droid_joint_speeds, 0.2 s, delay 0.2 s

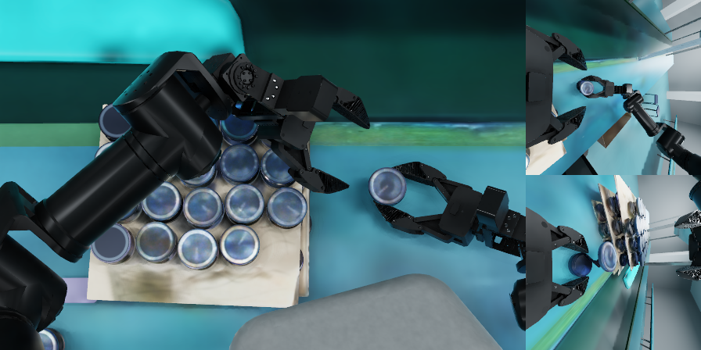R joints 5 -23 9 -65 -4 -24 55, 363 -155 31, 43 81 -40, 88 -47 -1, 58. L joints -40 28 -54 -95 8 23 -69, 371 -85 217, -27 -75 -61, -94 35 -2, 87. Camera 149 56 1178, 20 0 -98, -1 -100 0

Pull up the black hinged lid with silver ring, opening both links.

[-0.02, 0.04, 0.01, 0.09, 0.03, -0.02, -0.07, 0.82, 0.00, 0.00, 0.00, 0.00, 0.00, 0.00, 0.00, 0.07]
